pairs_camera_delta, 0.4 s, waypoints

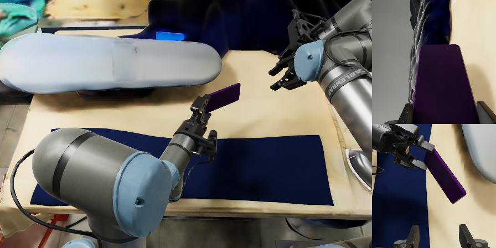R 257 -129 777, -50 41 76, 7 -86 50, 51. L 73 -62 879, 45 -65 61, 7 71 70, 75. Camera 960, -5 -46 -89

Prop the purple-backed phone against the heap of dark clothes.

R: position x=-54 y=-19 z=+49 rotation rx=-0.5 ry=-15.1 rz=-24.1 grip=-10 | L: position x=+21 y=-9 z=-21 rotation rx=+11.1 ry=-7.2 rz=+5.2 grip=-40
